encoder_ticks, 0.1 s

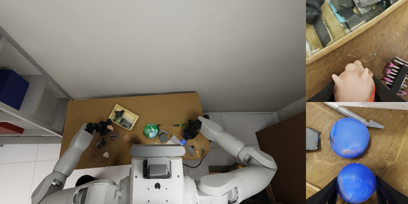R joints -28 -64 64 103 15 13 69, 367 -278 22, -26 26 -93, 71 70 0, 49. L joints -14 58 -11 -102 9 29 49, 441 357 43, 24 -42 -87, -88 -48 0, 46. Camera 67 21 1315, 43 -2 -90, -3 -100 1
1727,1318,2777,3220,2215,2198,2830,49,1889,2711,1926,883,2151,2375,2602,46

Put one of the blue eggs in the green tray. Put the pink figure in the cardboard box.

1724,1313,2774,3227,2211,2195,2834,42,1886,2716,1933,876,2154,2381,2604,39
